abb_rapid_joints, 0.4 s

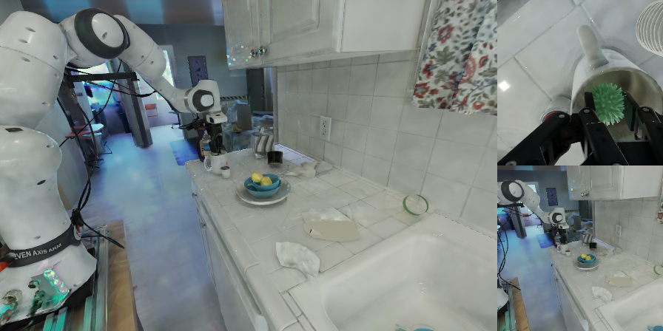R joints 39 34 -11 -97 6 130 69, 586 330 86, 0 -3 -100, 67 75 -3, 31. Camera 217 -603 439, 46 80 -39, 85 -52 -7
MoveAbsJ [38.9,34.0,-10.5,-97.0,5.9,130.0,69.0], vmax, fine, tool0;
g_MoveTo 31.4;

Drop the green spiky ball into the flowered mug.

MoveAbsJ [38.1,35.3,-9.9,-96.3,7.3,131.5,68.4], vmax, fine, tool0;
g_MoveTo 0.0;
